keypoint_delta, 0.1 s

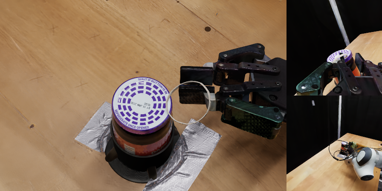R 51 429 231, -100 1 5, 5 38 92, 28. Camera 572, 0 89 45, 100 0 0

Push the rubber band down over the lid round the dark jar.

R499513492500488503501511501
